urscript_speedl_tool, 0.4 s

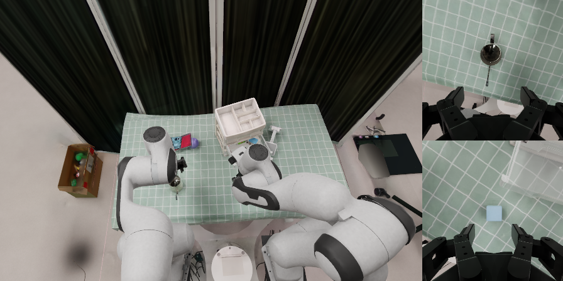R 124 1096 419, -8 99 10, 81 0 59, 53. L -189 978 392, 0 100 0, 94 0 33, 80. Camera 1233, -2 87 49, 100 2 0

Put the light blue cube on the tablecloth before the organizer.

speedl(in_tool([0.001, 0.001, 0.000, 0.00, 0.00, 0.00]), a=5) # right
rq_move(96) # right
speedl(in_tool([0.000, 0.000, 0.000, 0.00, 0.00, 0.00]), a=5) # left
rq_move(16) # left
